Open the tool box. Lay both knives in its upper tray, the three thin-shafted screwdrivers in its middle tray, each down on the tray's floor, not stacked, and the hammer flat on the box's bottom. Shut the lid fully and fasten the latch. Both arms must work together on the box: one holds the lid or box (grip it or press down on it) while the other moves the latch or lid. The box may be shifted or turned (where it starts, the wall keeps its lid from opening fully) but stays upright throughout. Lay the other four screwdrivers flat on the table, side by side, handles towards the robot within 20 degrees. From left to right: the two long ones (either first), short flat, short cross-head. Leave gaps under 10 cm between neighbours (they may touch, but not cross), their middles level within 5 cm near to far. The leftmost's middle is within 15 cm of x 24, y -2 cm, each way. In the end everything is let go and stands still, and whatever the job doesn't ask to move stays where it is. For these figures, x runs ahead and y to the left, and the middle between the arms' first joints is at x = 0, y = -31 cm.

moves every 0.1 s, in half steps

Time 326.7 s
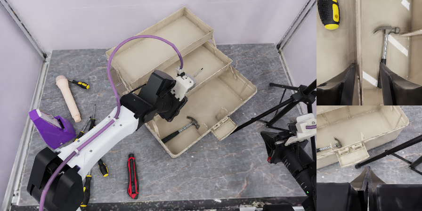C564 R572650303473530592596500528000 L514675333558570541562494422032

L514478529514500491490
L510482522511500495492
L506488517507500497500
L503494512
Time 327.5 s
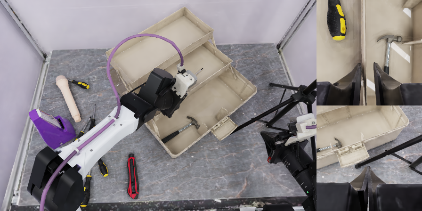C564 R572650303473530592596500528000 L516673336560566544561497421009

L501496502500500500485
hold
hold
hold
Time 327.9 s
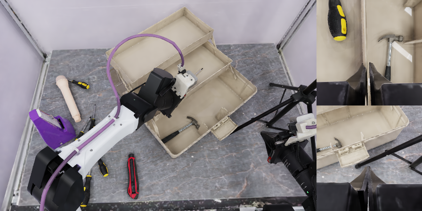C564 R572650303473530592596500528000 L515673336560566544561498420003

hold
hold
hold
hold
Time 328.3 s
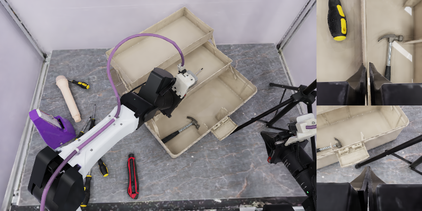C564 R572650303473530592596500528000 L515673336560567544561498420003

L496498497
L494498496
L485498492498500496498
L476498487
L465496483498502496498
L454498478498504496498
L445496473497506499498
L440498471496506502498
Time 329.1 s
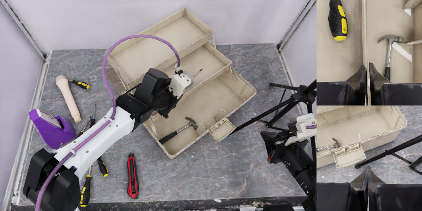C564 R572650303473530592596500528000 L513673336563565543559497419003

L439498469497506504498
L441500469497504504498
L445502469497504504498
L450502469497504504498
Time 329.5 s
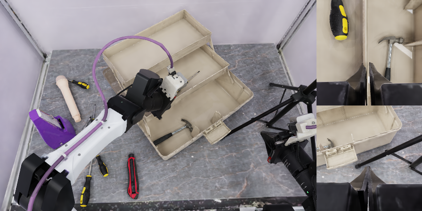C564 R572650303473530592596500528000 L509672334564564542557496418003

L452502470495502504498
L454502469496502506498
L455502471496502506498
L455502471496502506498
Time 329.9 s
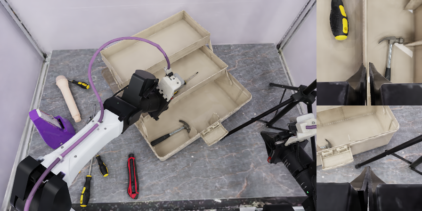C564 R572650303473530592596500528000 L507672334565564541556497417003

L455502471495502504498
L459502471495500504498
L462502472495500504498
L467502473496498506498
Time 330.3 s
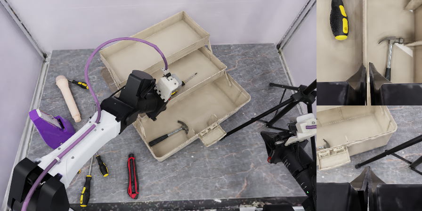C564 R572650303473530592596500528000 L505672333565564541555497417003

L467502473495500504498
L468502475495498504498
L468502475495500504498
L471502476495498504498
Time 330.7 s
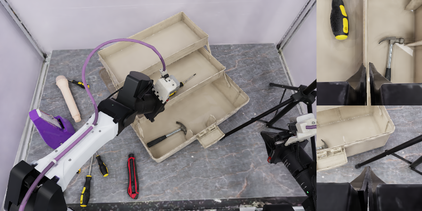C564 R572650303473530592596500528000 L503672332565564541555497417003

L481502483495498504498
L492502488
L500502496
hold
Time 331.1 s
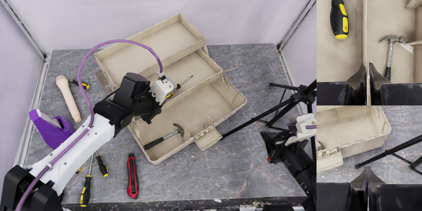C564 R572650303473530592596500528000 L501672330564566540556496417003

L504502498
L502502499498500501514
L502502499498500501506
L502500499500500500518
L506494508506504499510
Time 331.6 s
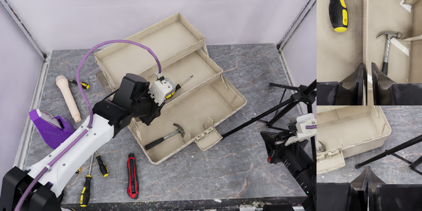C564 R572650303473530592596500528000 L500673328562568539558494419015

L504474509508506498521
L499456507508506498511
L489424501508504498511
L484394499512504497500
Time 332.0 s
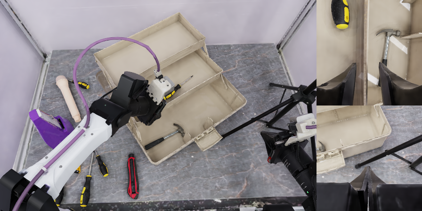C564 R572650303473530592596500528000 L498668328561569539559493419033

L469396486508496498500
L456416472504488500500
L438456459495476504500
L429484454490466507500
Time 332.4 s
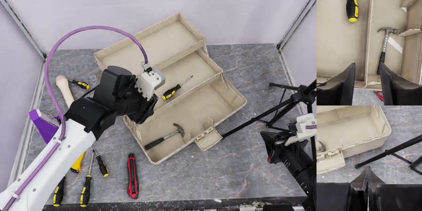C564 R572650303473530592596500528000 L491654323559566546565495424034

L442504466490468507500
L438522463486466509500
L434526465485462510500
L442528472486468509500
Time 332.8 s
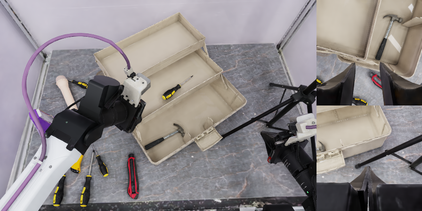C564 R572650303473530592596500528000 L481653316549570552577493437034

L436524468488462508500
L433524466488458508500
L449528476488466508500
L450538479486462509500
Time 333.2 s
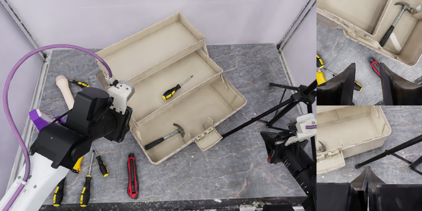C564 R572650303473530592596500528000 L472653310537573557587492452034

L454552487486460509500
L449572487483452510500
L447578486483448510500
L449574491485446510500
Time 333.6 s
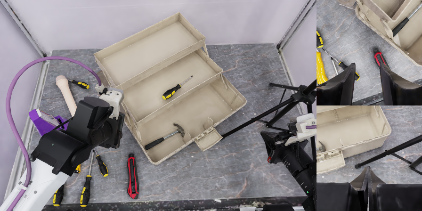C564 R572650303473530592596500528000 L465661307522579557596493473034

L450574493486444509500
L450574493486444509500
L449574491487444511500
L447572490487442511500
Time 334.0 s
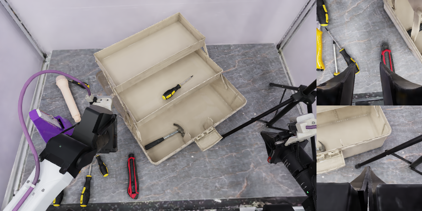C564 R572650303473530592596500528000 L458671304504584554600495500034

L446572488487442511500
L446572488485444511500
L450570488485450511500
L460562490487460511500
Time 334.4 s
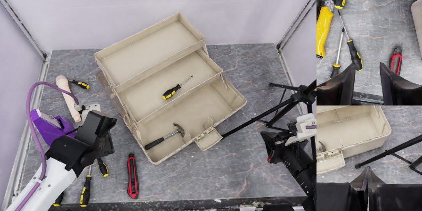C564 R572650303473530592596500528000 L451679302489587549597498526034

L465556492488466512500
L470548492490472511500
L472546493490476511500
L474544492489480510500
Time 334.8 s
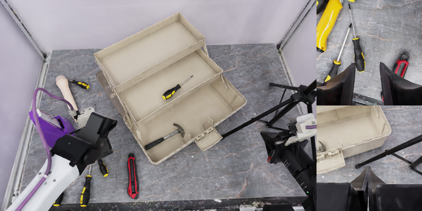C564 R572650303473530592596500528000 L448683301481588544592500540034

L475540494489482510500
L480534494489488510500
L480534494490488511500
L480536492490490511500
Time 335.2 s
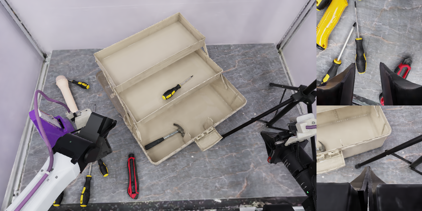C564 R572650303473530592596500528000 L446685301478588541589501546034

L478536491490490511500
L480532492490492511500
L484526494491496509500
L488524497491498509500
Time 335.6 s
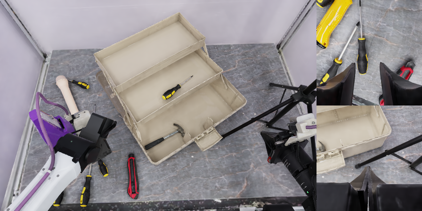C564 R572650303473530592596500528000 L445687300476588540586501550034

L488522497491500509500
L489522496491502509500
L489522496491502509500
L491520495493502508500
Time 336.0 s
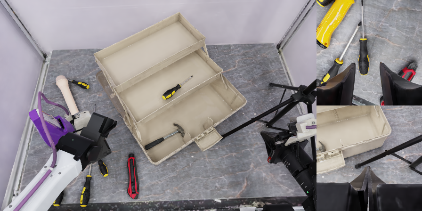C564 R572650303473530592596500528000 L444689300474589537586504551034

L492512497495502507500
L496504500
L499498503
L502498504
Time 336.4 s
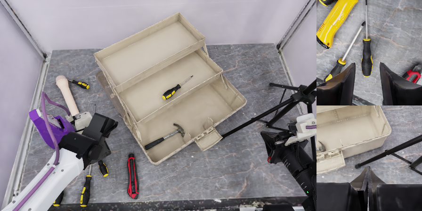C564 R572650303473530592596500528000 L443690299472589535586507551034

L502498504
L502498504
L504498503
L504498503
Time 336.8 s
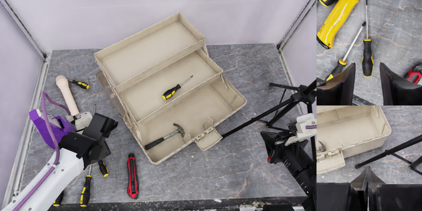C564 R572650303473530592596500528000 L443690299471589535586508550034

L504498503
L504498503
L504498503
L502498504
L502498504
L501498502
L501498502
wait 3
L501510497
L500520496502500499500
L499546489504500498500
L496566482
L495564480503500501500
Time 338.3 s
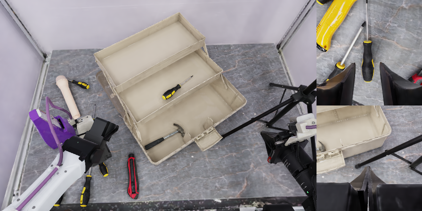C564 R572650303473530592596500528000 L442696298471589535586508550034

L497552493506500499500
L497540504508500498500
L498538505508500498500
L495534503
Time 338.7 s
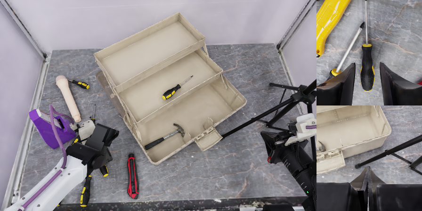C564 R572650303473530592596500528000 L442702298472588538586506550034

L496528500
L495526498
L492526497
L491528495
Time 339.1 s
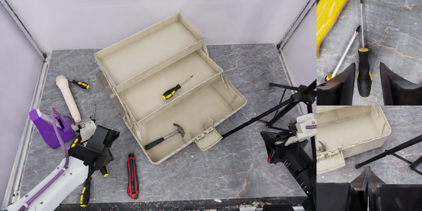C564 R572650303473530592596500528000 L443705299473588540587504549034

L488530494
L490524494
L490520494
L491518491
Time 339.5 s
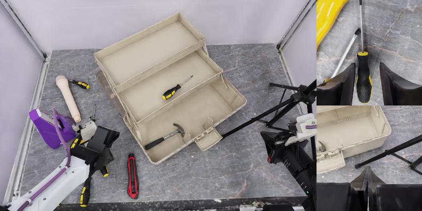C564 R572650303473530592596500528000 L443707299473588540587504549034

L490516489
L489516487
L490514489
L490514489
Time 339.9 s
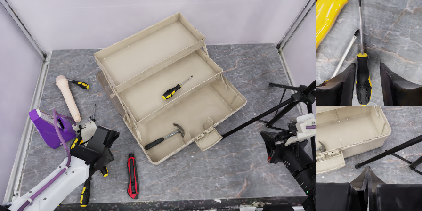C564 R572650303473530592596500528000 L442707299473587540587504549034

L491514486
L492512488
L497506493
L498504496498500501495
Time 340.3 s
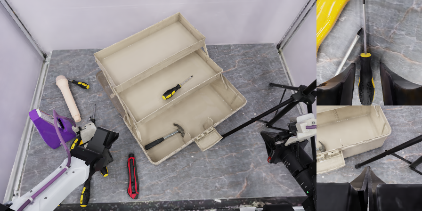C564 R572650303473530592596500528000 L442708298472588539587505550034

L498504496498500501495
L498504496
L497502495
L497502495
L497502495
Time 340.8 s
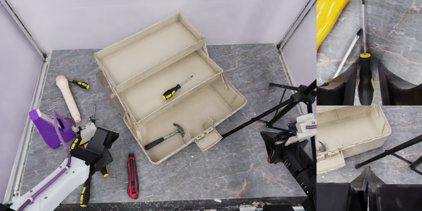C564 R572650303473530592596500528000 L442708299473588540587505550030

L497502495498500501471
L497502495498500501471
L497502495498500501480
L497496495497498499484
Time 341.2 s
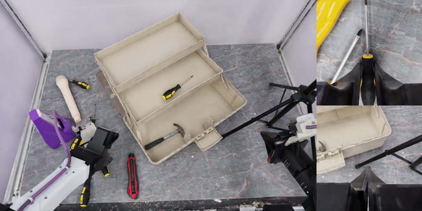C564 R572650303473530592596500528000 L442708299472588540587505549017

L499496494497500499484
L499496494497500499484
L499496494
L499496494
L499496494
L499496494
L500496496
L502496499
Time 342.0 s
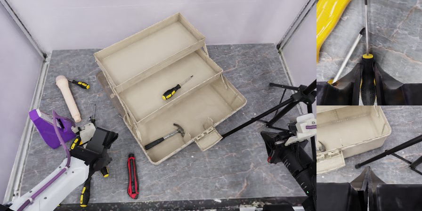C564 R572650303473530592596500528000 L441708298472588538587506550018

L503496501
L504496505
L504496505
L505496506
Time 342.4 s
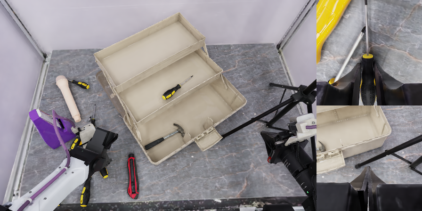C564 R572650303473530592596500528000 L441708297472588537587507550018

L505496506
L506496508
L506496508
L504496509
L504496509
L507486505
L509474505
L513446500503502501490
L517422499504504503490
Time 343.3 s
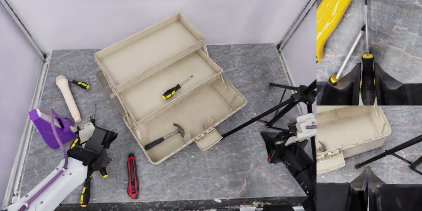C564 R572650303473530592596500528000 L442704297473588538587506549018

L521404499503516510490
L518400496503524516490
L512402497501534526490
L505404497500540533490
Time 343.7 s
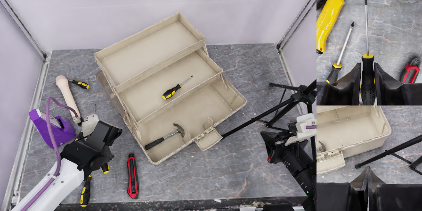C564 R572650303473530592596500528000 L448689299477586545593506537018

L503404501500544538490
L500400504503548539490
L499400507503548539490
L500398509504550540490
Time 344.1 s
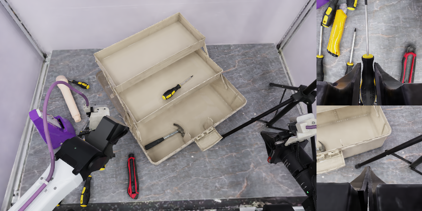C564 R572650303473530592596500528000 L451674300478582553598517514018

L503396510506550539490
L503396512506550539490
L509408518506550539490
L516418528506550541490
